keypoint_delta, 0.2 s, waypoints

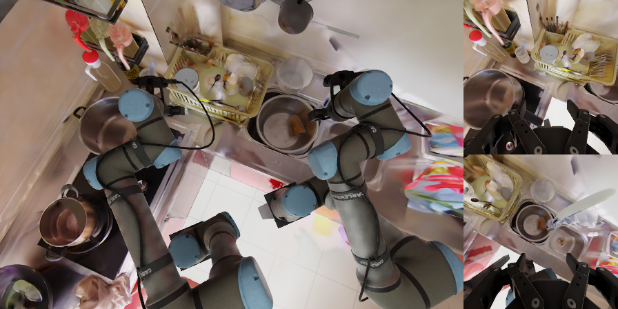R 321 784 339, 8 97 22, 99 -11 13, 88. L -233 815 370, -3 92 38, 100 3 1, 88. Camera 1171, 0 97 26, 100 0 0

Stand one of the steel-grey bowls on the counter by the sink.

R549507464516506488517498451 L546528564511503474513504504
